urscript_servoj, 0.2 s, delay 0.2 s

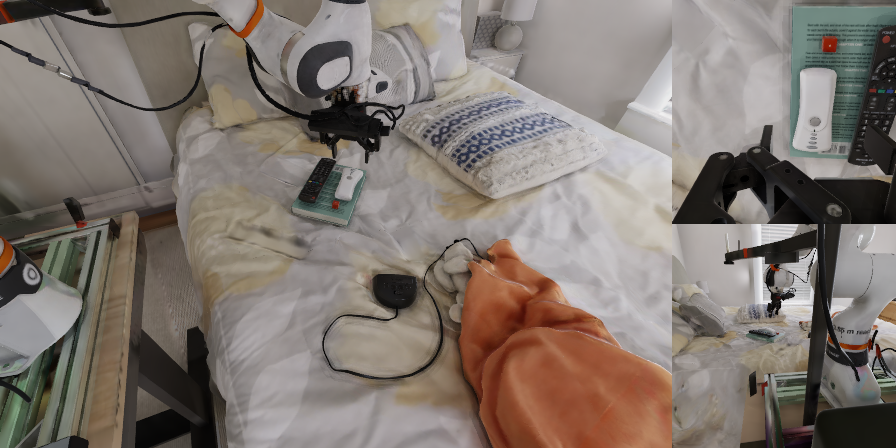R joints -6 37 21 -103 -11 145 -34, 669 178 157, 12 13 -98, -80 61 -1, 80. Camera 398 -432 590, 25 66 -71, 93 -36 -1
servoj([-0.1012, 0.6460, 0.3673, -1.7937, -0.1952, 2.5363, -0.5866])
rq_move(26)

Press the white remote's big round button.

servoj([-0.1423, 0.6057, 0.4040, -1.8549, -0.1685, 2.5322, -0.6122])
